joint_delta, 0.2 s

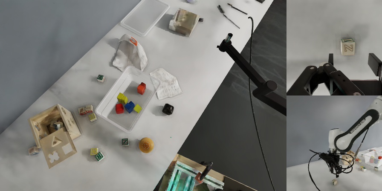R joints 32 12 -6 -124 1 136 122, 498 248 87, -1 0 -100, 100 -10 -1, 62. Camera 228 -170 845, 16 -34 -93, -91 -42 0

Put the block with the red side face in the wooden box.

R501508500512499497504499
